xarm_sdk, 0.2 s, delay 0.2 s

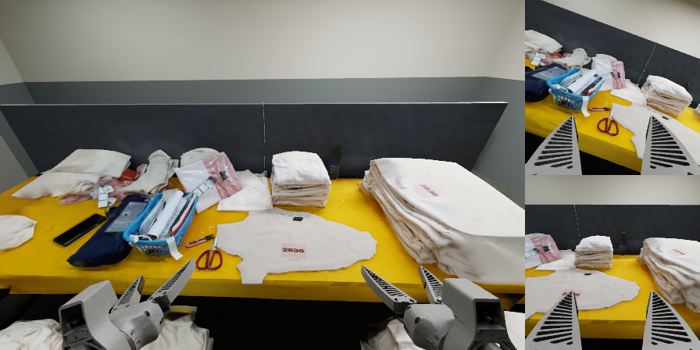R 352 -267 215, 94 -2 -34, -2 -100 0, 119. L 356 253 214, 94 -1 -34, 10 -94 32, 119. Base. Camera 45 26 651, 87 0 -50, 0 -100 -1
right.set_servo_cartesian([352.5, -267.3, 215.1, 179.8, -70.1, -1.1])
right.set_gripper_position(843)
left.set_servo_cartesian([355.5, 252.7, 213.7, 137.0, -62.3, 45.7])
left.set_gripper_position(845)
base.move(0.0, 0.0, 0.0)

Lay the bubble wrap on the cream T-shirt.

right.set_servo_cartesian([352.2, -267.3, 215.3, 179.8, -70.1, -1.1])
left.set_servo_cartesian([355.5, 252.6, 213.8, 137.1, -62.3, 45.7])
left.set_gripper_position(844)
base.move(20.4, -2.3, 0.0)
